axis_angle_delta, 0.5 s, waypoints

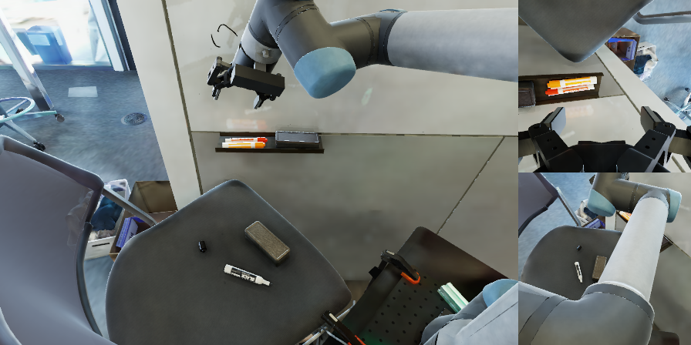R 612 65 314, 50 3 -87, 52 79 32, 85. Camera 129 414 648, 55 -48 -68, -65 -76 0

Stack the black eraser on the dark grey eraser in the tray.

position: -6.2 2.3 -14.7; rotation: -0.02 0.83 0.56 37.2; gripper: 8.5
